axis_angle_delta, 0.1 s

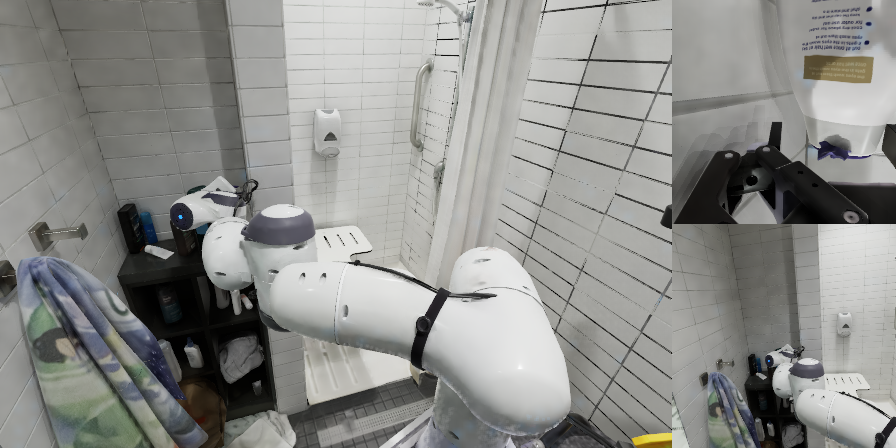R 938 8 209, 74 -64 -23, 65 76 0, 73. Camera -130 345 654, 71 -52 -47, -59 -81 0

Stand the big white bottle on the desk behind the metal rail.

position: 0.1 0.2 -0.5; rotation: -0.64 -0.30 0.70 0.5; gripper: 7.3
